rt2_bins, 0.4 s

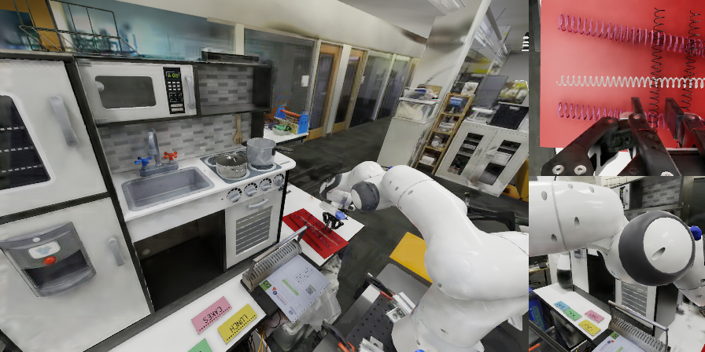R 543 -417 41, 0 21 -98, 100 -3 0, 27. Camera 79 524 907, 66 -58 -48, -63 -77 6

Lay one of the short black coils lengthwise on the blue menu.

0 129 130 120 128 128 128 176
